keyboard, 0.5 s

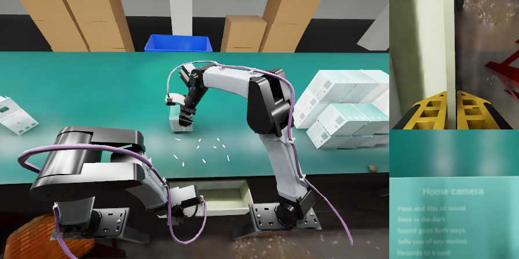R -53 470 480, -45 89 3, -2 -5 100, 85. L -35 668 125, 23 97 1, 4 0 -100, 5. Camera 546, 1 76 65, 100 -2 0

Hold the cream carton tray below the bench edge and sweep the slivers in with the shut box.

R> x40 L> d1 s1 x5
